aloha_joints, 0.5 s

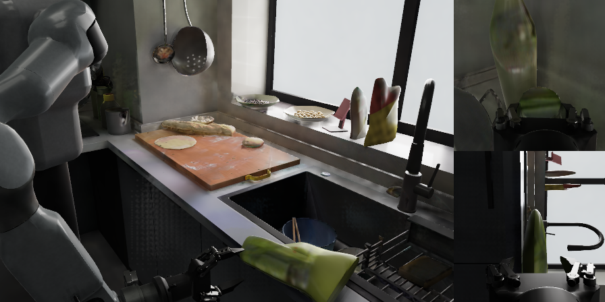R joints 54 -68 -140 77 -44 3 68, 86 -563 30, 89 -45 0, 1 2 100, 77. L joints -11 -41 52 -40 -105 20 -34, 731 671 161, 60 53 -60, 67 -75 0, 65. Camera -490 -921 553, 77 53 -35, 56 -83 0
[-0.200, -0.714, 0.906, -0.696, -1.824, 0.341, -0.590, 0.73, 0.948, -1.194, -2.439, 1.347, -0.769, 0.050, 1.193, 0.87]

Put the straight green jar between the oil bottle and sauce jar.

[-0.185, -0.726, 0.910, -0.676, -1.823, 0.331, -0.580, 0.26, 1.051, -1.147, -2.421, 1.269, -0.777, 0.100, 1.173, 0.86]
